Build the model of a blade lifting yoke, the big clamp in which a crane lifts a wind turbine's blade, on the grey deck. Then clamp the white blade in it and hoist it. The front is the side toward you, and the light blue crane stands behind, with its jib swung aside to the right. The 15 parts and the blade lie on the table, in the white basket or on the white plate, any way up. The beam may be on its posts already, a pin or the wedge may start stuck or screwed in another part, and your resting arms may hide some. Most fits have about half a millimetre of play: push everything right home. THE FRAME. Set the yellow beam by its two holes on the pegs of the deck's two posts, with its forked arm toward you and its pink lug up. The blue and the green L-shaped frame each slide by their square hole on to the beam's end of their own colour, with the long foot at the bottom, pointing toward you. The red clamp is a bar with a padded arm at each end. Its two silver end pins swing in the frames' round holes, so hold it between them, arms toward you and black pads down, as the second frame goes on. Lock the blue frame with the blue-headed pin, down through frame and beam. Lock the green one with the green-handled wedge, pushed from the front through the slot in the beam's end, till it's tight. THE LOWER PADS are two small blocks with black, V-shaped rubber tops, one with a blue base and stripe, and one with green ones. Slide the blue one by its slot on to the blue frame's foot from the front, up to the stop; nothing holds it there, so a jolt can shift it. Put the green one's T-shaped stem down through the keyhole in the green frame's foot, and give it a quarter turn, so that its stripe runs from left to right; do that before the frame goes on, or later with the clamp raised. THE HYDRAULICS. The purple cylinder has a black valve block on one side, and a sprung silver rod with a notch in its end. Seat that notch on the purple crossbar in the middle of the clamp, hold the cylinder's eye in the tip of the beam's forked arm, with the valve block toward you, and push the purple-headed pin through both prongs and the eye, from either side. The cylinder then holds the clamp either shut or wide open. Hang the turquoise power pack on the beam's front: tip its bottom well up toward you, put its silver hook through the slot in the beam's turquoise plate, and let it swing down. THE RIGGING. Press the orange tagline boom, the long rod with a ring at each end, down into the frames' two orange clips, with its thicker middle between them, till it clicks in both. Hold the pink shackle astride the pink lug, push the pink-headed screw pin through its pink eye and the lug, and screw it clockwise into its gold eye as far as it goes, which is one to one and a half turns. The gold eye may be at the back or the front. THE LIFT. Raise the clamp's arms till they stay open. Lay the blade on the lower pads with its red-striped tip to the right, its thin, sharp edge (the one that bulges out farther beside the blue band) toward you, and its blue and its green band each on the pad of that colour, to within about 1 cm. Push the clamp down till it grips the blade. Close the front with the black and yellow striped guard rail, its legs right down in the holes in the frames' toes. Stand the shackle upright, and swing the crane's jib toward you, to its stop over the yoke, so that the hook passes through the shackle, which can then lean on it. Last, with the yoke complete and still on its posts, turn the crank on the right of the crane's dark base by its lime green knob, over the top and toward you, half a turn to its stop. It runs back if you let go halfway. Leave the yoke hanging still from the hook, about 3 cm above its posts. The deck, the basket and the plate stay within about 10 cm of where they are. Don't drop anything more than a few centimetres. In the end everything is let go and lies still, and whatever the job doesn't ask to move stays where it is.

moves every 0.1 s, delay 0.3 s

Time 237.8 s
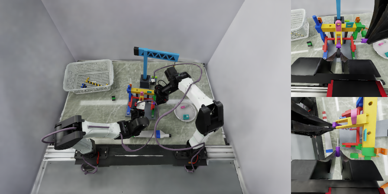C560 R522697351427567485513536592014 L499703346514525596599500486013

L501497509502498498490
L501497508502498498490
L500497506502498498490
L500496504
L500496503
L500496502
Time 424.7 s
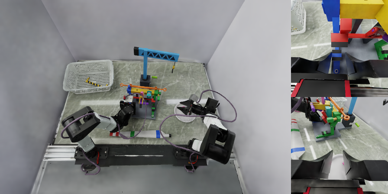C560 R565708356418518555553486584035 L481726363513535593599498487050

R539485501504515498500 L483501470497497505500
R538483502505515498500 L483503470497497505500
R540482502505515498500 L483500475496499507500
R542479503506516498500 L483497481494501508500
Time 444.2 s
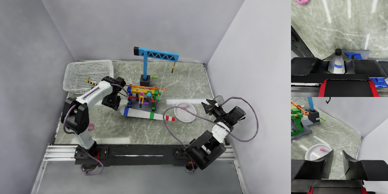C560 R599695356455512588584472547033 L459716351475597498516506598021

L502512511497498499490
L502513510496499500490
L503512510497499500490
L503512509496500500490
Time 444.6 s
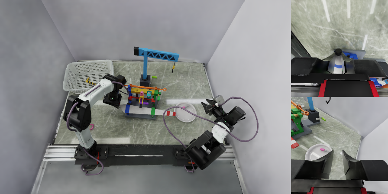C560 R599695356455512588584472547033 L460717354476597498512505599021

L501512505496499500490
L500512503496500500490
L500512501496499500490
L500512501496500500490
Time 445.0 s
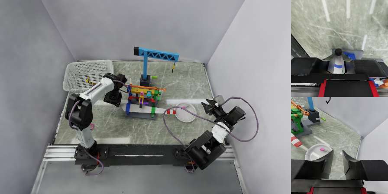C560 R599695356455512588584472547033 L461717357476597498512505599021

L500512501496500500490
L500510501497500500490
L501506501
L502502501
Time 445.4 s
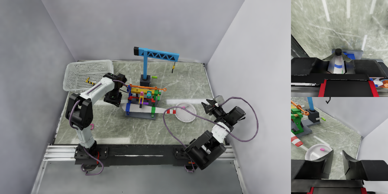C560 R599695356455512588584472547033 L461718357476597497511506599021

hold
hold
hold
hold
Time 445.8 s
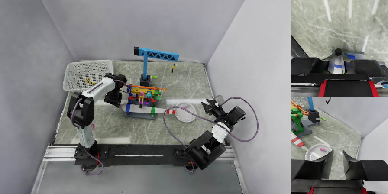C560 R599695356455512588584472547033 L461720357476597495511508599021

hold
R497501500498502501500 L500500501499500500490
R495501500495503502500 L500501502498500500490
R491500500492506503500 L500501504497500500490
R487499499490508504500 L499502506496500500490
R481495499487510504500 L498502505496500500490
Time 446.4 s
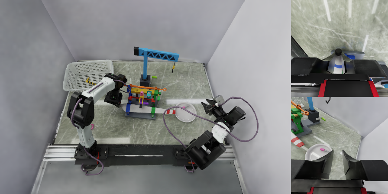C560 R600695356455512589584472546033 L461720358477597495511508599021

R478493499484513504500 L497502504495500501490
R475490499482516504500 L497502501495500501490
R474487499481518504500 L497502501494500501490
R475488499481520504500 L497502499495500501490
